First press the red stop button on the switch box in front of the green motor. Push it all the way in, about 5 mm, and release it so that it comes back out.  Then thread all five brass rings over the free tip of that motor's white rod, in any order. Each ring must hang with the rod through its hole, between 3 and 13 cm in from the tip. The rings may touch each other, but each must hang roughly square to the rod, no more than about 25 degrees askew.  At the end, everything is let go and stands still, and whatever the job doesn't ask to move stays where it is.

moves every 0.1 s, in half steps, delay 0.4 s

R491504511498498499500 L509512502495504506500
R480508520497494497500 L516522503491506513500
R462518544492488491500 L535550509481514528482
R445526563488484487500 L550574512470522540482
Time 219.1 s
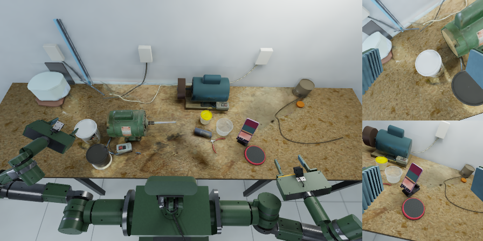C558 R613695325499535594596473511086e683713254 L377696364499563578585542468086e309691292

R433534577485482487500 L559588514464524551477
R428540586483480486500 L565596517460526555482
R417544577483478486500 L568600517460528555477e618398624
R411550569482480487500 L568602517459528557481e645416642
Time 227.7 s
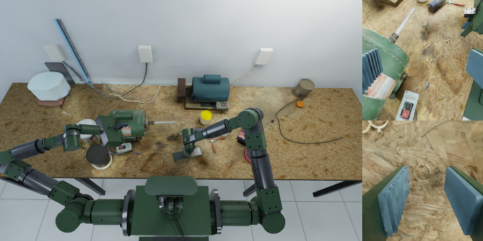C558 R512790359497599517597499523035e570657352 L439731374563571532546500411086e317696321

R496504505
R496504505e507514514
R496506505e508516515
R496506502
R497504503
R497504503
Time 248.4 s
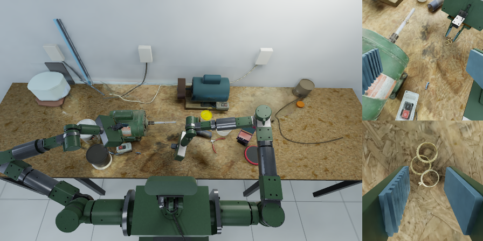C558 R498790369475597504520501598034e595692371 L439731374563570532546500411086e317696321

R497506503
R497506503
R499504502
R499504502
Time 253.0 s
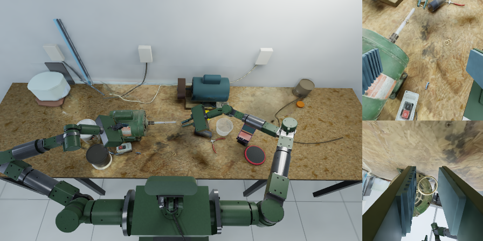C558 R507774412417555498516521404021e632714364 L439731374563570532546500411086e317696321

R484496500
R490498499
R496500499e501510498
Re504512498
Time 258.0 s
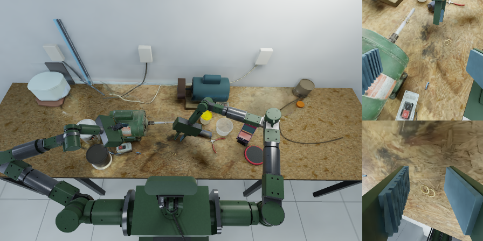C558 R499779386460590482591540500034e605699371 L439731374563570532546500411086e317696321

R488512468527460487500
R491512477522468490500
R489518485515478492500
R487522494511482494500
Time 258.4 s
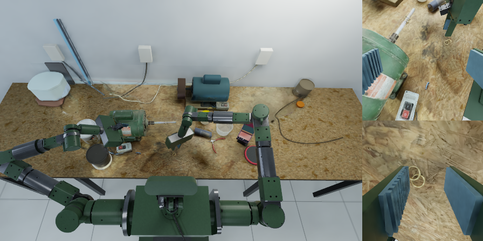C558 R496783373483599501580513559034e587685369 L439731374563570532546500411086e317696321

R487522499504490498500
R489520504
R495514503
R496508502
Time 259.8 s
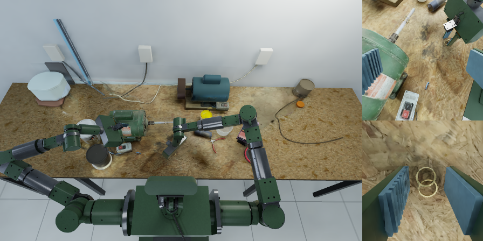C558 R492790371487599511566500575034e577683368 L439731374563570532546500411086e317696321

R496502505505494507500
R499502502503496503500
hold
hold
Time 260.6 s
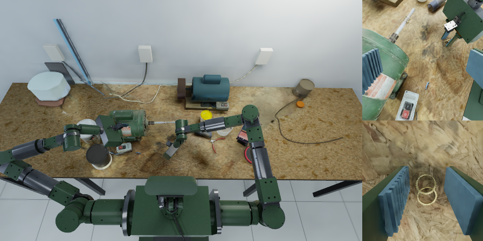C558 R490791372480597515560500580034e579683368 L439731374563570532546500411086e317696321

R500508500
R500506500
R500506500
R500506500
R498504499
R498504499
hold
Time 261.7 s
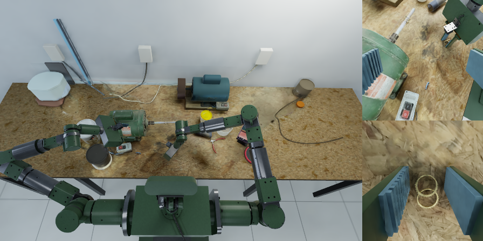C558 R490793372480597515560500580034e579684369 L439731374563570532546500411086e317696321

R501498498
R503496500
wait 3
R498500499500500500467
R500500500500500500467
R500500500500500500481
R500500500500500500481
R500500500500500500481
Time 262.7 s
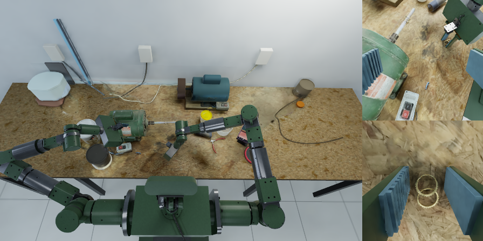C558 R490792371480597516560499580027e579684368 L439731374563570532546500411086e317696321

R500484500496504502490
R500470500495510503490
R506452511481530510490
R512436523467548516490
R520454544458562521490
R526478555453570523490
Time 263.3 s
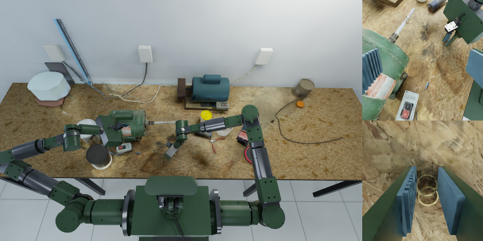C558 R490791371480597514561501579020e581684369 L439731374563570532546500411086e317696321

R530488557452572525490
R530490560452572525490
R528492562452572525490
R528492562452572525490
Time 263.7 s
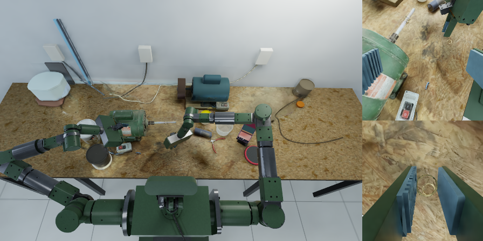C558 R493780377470595499584527547020e594687369 L439731374563570532546500411086e317696321

R530492560452570525490
R530492563452572525490
R530492560453572523490e560526480
R528492562452572525490e558522479
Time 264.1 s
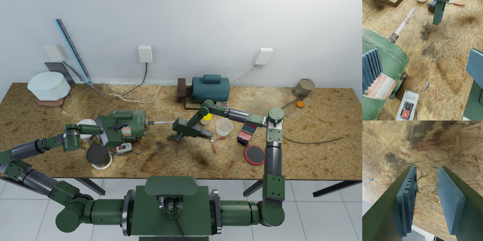C558 R499778390450585488586548483020e612699370 L439731374563570532546500411086e317696321

R526494555460560521490
R524494545467550516490
R515494534475538513490
R509496526481530510490
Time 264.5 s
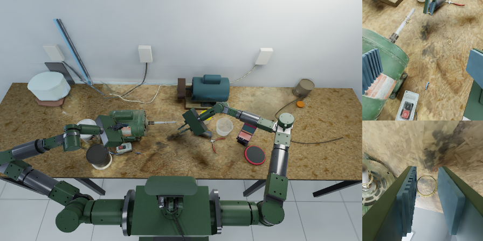C558 R504776403429570494551544426020e625707367 L439731374563570532546500411086e317696321

R496494517485522508490
R484492512490514505490
R479494506496508502490
R479496500
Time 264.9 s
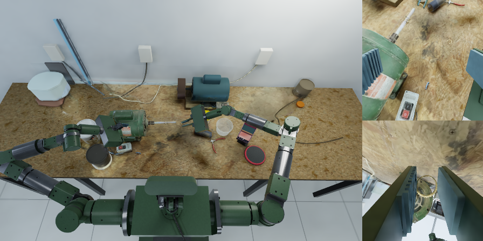C558 R508774412421561505516529406020e632709364 L439731374563570532546500411086e317696321

R486496498
R491498498
R497500500
hold
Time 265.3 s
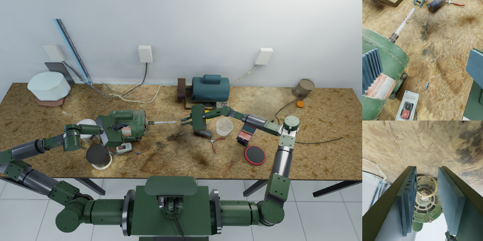C558 R505773414420559509506523403020e631709364 L439731374563570532546500411086e317696321

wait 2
R492498501
R484494500
R480494499
R480498499
R474500499
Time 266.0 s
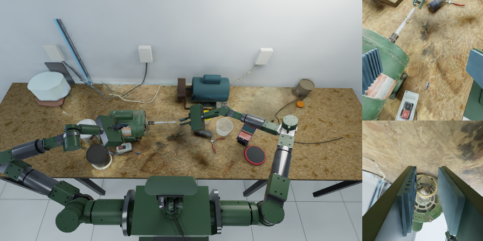C558 R503773414420559509506523403020e630708365 L439731374563570532546500411086e317696321

R472500499
R467500498
R467500498
R469500497
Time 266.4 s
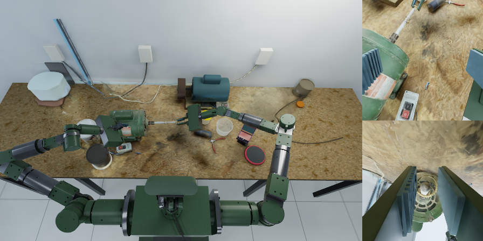C558 R499772414420559509506523403020e627707366 L439731374563570532546500411086e317696321

R470500498
R477500499
R480502499
R487502499
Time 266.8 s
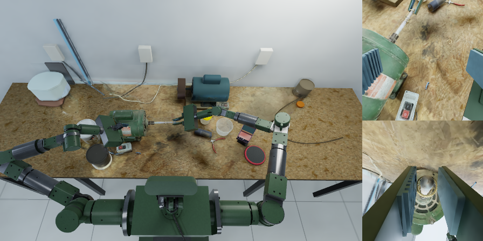C558 R493772413420559509506523403020e621707368 L439731374563570532546500411086e317696321

R493500499
R497500500500500500514
R499500502500500500514
R500500500500500500508
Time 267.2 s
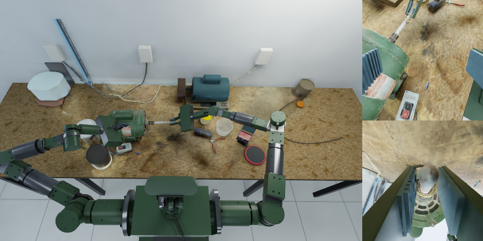C558 R488772413420559509506523403020e618706369 L439731374563570532546500411086e317696321

hold
hold
hold
hold
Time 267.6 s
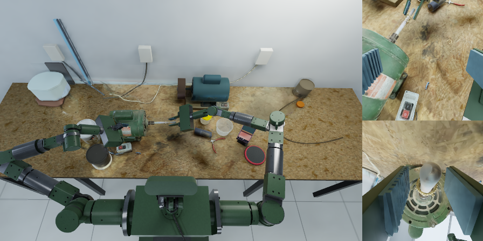C558 R487772413420559509506523403034e617706370 L439731374563570532546500411086e317696321

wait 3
R514498502
R528496501
R558492503
R584490507
R573498484512480489500
R551508457523460477500
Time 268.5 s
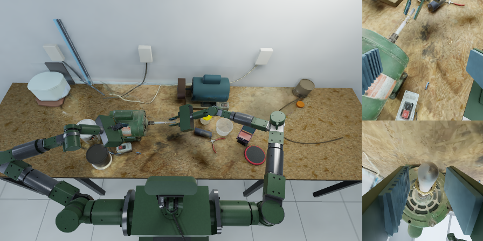C558 R489772413420559509506523403034e618706369 L439731374563570532546500411086e317696321

R517514438530446468500
R492520430538436462500
R482522423540432460500
R485522423540432460500
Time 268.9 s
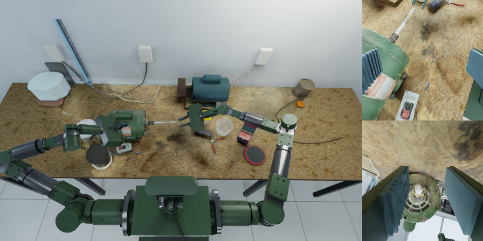C558 R504772411423563505517528406034e627704365 L439731374563570532546500411086e317696321

R485524426538434459500
R482522426540434460500e392418496
R484522427538434462500
R486522427540432460500
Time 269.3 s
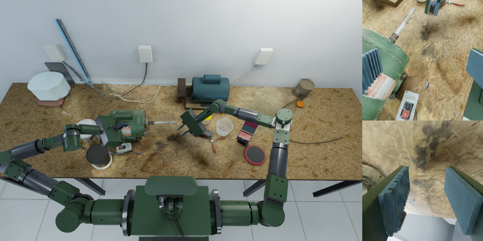C558 R503777394448585492572539442034e613691367 L439731374563570532546500411086e317696321

R487518436533442465500
R488516447529452470500
R487514463523464477500
R491514471517472483500
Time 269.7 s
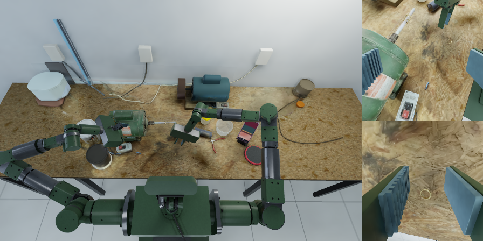C558 R500781380474597499596526488034e594678366 L439731374563570532546500411086e317696321

R490520484511480491500
R487524494507488492500
R489522501504494495500
R492518503
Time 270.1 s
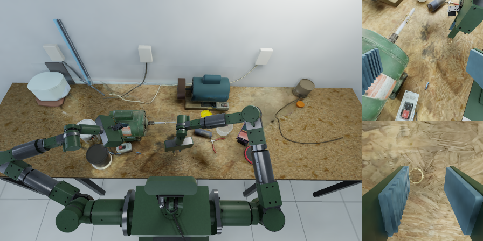C558 R498784370492599512597505524034e575669361 L439731374563570532546500411086e317696321

R493512502e501520511
R496508502e505520512
R496504499
hold
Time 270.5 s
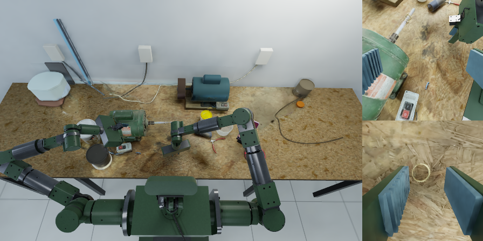C558 R496789368496599516595499532034e567669360 L439731374563570532546500411086e317696321

hold
hold
R499504502
R496508502
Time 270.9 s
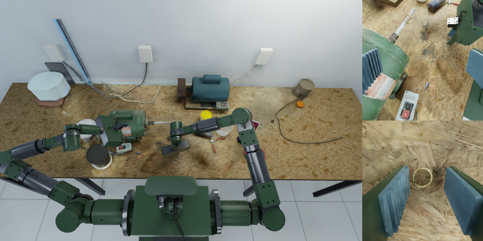C558 R495791369496599517595499532034e567672362 L439731374563570532546500411086e317696321

R493510502
R493510502
R497508500e505518510
R500506500e509520511
R498504499
hold
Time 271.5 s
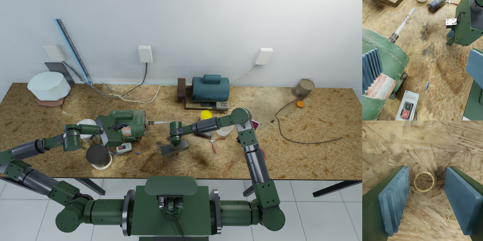C558 R495792370496599517595499532034e567674362 L439731374563570532546500411086e317696321

hold
hold
R500500500500500500467
R500500500500500500467
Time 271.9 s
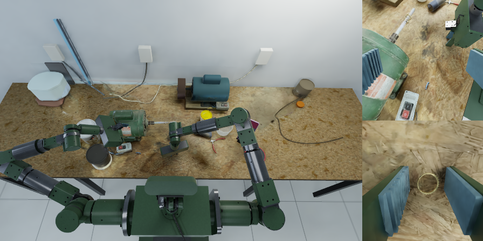C558 R494793369496599517595499532034e567676363 L439731374563570532546500411086e317696321

R500500500500500500482
R500500500500500500482
R500500500500500500482
R500486500497504503490
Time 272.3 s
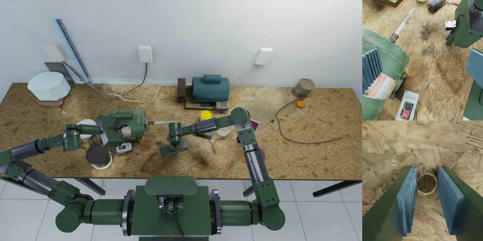C558 R494793369495599517595499532020e568676363 L439731374563570532546500411086e317696321

R500472500496506505490
R505450512485522514490
R509432526475538523490
R518452553465554534490
R525476569460564540490
R529486573457566540490
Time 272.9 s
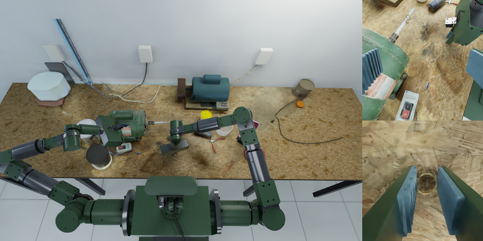C558 R494789370493599513596503527020e572676364 L439731374563570532546500411086e317696321

R529488576457566540490
R530488579459566541490
R528488577458566543490
R529490576457566540490
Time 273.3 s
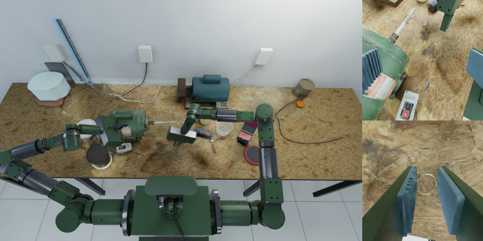C558 R498780381470595495594528483020e596684368 L439731374563570532546500411086e317696321

R531490574459564538490
R527490566465554534490
R522492557471546530490
R513492543477536523490
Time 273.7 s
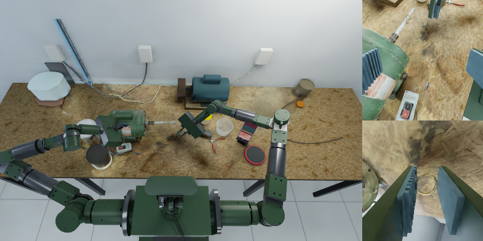C558 R503777397439578490561539432020e619701368 L439731374563570532546500411086e317696321

R508496531483526517490
R493494520488518511490
R481494513492512506490
R479494506497504503490
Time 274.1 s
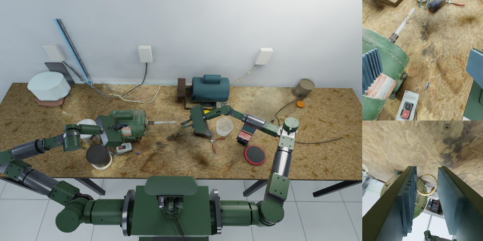C558 R507775410420560501520529406020e632713364 L439731374563570532546500411086e317696321

R482494500
R486496498
R490498499
hold
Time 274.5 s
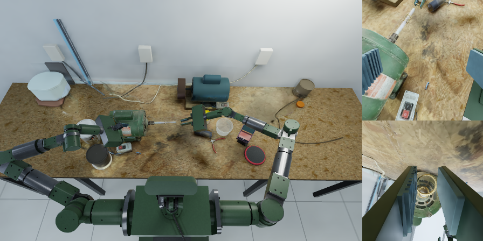C558 R505774414416554506507522403020e634716363 L439731374563570532546500411086e317696321

hold
hold
hold
R492498501
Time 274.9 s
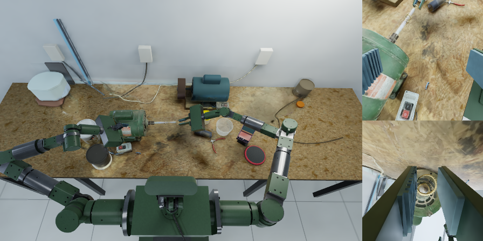C558 R503773414416554506507522403020e632716364 L439731374563570532546500411086e317696321

R484496500
R480496499
R479496500
R472498499
R467500498
R469500497
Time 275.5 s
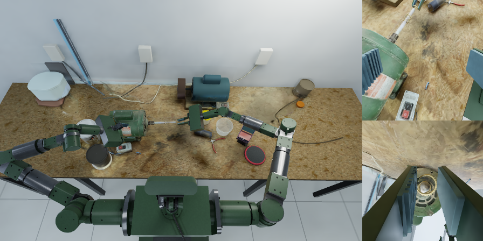C558 R500772414416554506506522403020e629716365 L439731374563570532546500411086e317696321

R470500498
R474500499
R480500499
R486502498
